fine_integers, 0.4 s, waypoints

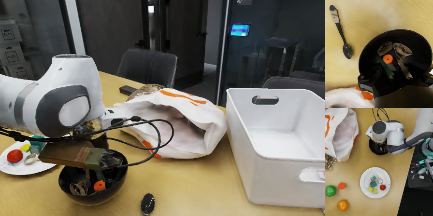R 424 -19 16, 0 -1 -100, -16 99 -1, 35. Camera 109 -335 447, 82 34 -45, 37 -93 -3
42382,-1880,1561,-2486,31277,-84,3460

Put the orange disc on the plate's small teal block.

42395,-1918,10618,-2482,31327,-88,46
